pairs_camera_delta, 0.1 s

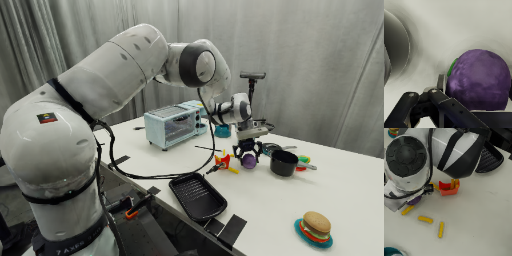R 286 175 878, 18 98 9, -98 18 2, 75. Camera 513, -1 -93 -37

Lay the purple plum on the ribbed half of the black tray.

position x=+0 y=+2 z=+2 rotation rx=+1.1 ry=+0.0 rz=+0.1 grip=-41
